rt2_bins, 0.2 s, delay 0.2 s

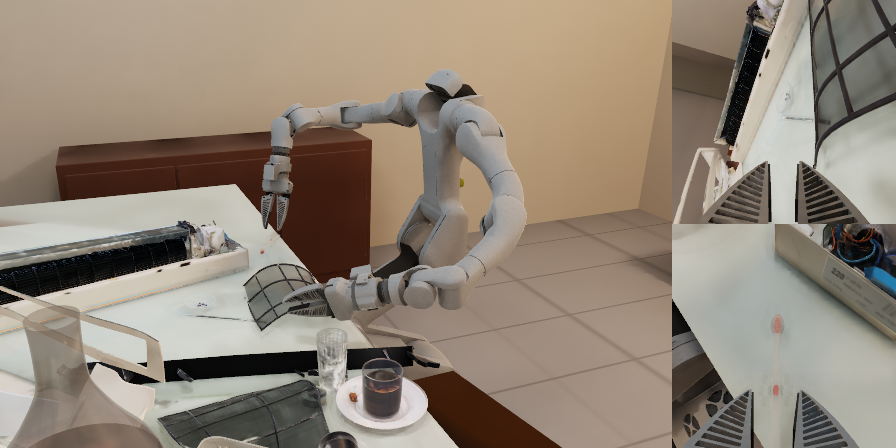R 475 -279 63, 23 30 -93, 81 -58 1, 39. L 594 359 92, 74 -60 -30, -38 -1 -93, 24. Camera 963 1684 803, -32 -88 -34, -94 34 0

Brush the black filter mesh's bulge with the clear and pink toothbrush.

0 129 128 126 128 128 128 173 129 127 126 128 128 128 205
